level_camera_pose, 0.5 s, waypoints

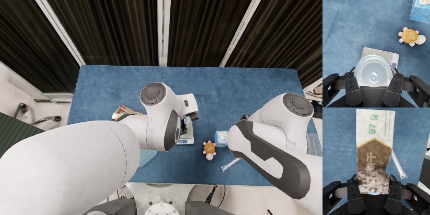R 318 723 170, -1 100 -2, 1 -2 -100, 45. L 88 722 238, 33 94 8, 21 1 -98, 50. Camera 850, 0 92 39, 100 0 0
R580681292499600498501498400045 L522681309533594508521501402050

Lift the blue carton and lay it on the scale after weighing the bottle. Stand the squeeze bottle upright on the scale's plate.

R581681293500600500503500400045 L524682310535593507520500402085
